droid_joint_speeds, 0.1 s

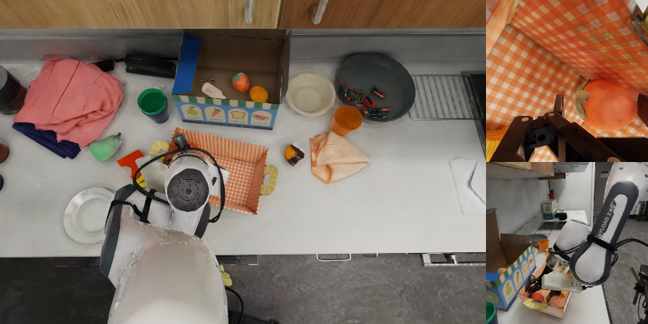R joints -8 33 26 -128 8 187 53, 620 216 42, 41 31 -86, 66 56 51, 76. Camera 416 -4 795, 29 9 -95, 30 -96 1

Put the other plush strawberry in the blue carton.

[-0.02, -0.01, 0.01, -0.02, -0.04, 0.01, 0.03, 0.18]
